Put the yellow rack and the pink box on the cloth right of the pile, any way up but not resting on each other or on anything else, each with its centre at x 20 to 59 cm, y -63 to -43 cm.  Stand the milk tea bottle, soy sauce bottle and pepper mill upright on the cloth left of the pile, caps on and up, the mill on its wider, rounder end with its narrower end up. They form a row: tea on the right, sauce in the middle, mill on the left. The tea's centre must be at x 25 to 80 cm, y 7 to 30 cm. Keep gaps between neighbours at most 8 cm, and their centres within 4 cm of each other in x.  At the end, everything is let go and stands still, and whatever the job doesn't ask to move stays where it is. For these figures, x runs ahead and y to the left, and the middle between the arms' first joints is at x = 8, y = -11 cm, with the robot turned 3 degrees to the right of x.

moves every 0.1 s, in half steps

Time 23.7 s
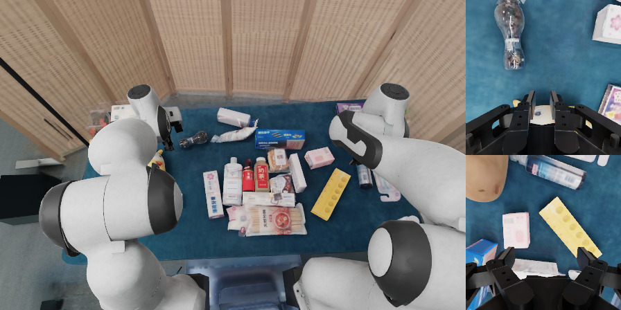C563 R598713358500600500525500403080e573598253 L431732380508600502531500405025e447607280

L524528571517498454533
L522514549514498469525
L527526566517498456517
L532538572516498448508
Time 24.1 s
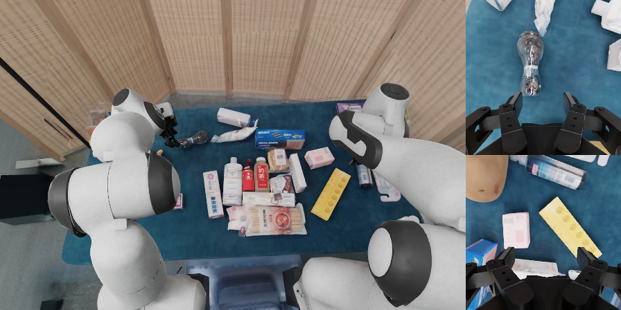C563 R598713358500600500525500403080e573598253 L437736392537592513533500406054e444613289

L535544564515498461500
L518550532505500491500
L523516507
L512500503
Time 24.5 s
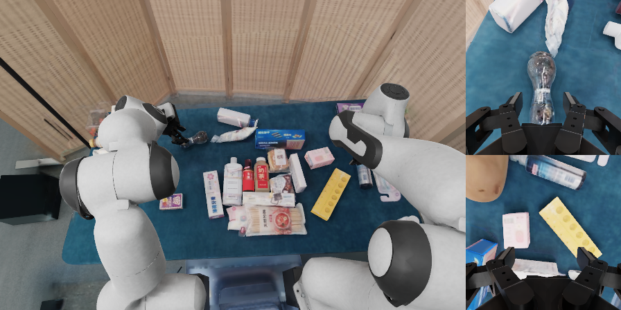C563 R598713358500600500525500403080e573598253 L442743399547587517533501406054e441619297

L488500497
L495500495
hold
hold
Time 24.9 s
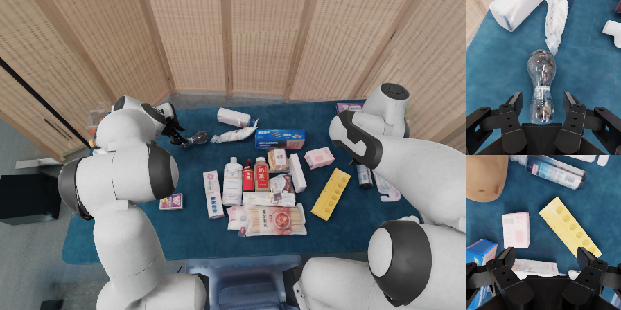C563 R598713358500600500525500403080e573598253 L441743398547587517533501406054e441619297

L496502500
hold
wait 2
L502518502498498502500
L505538505
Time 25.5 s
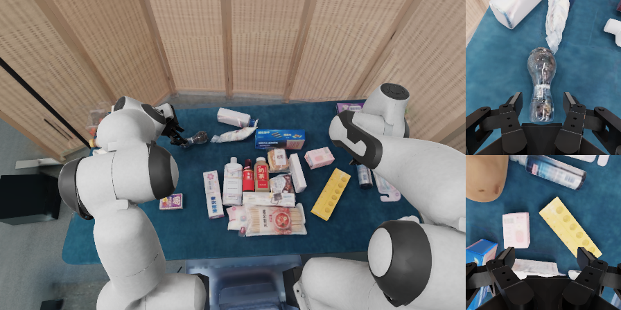C563 R598713358500600500525500403080e573598253 L441745398546587517534500406054e441620298

L517564510
L526574515500498500500
L524556515
L517534512
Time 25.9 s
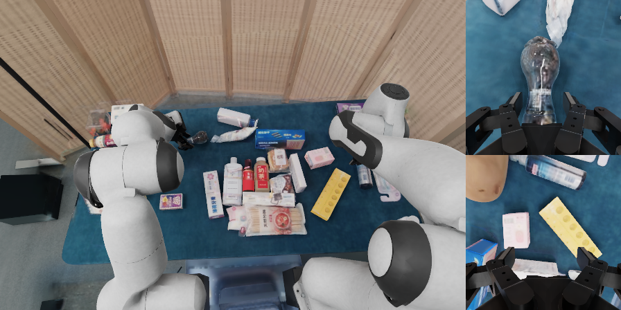C563 R598713358500600500525500403080e573598253 L445758400545588516535499406054e442626304

L513518512
L511522507
L509520505500500500460
L504506504500500500460
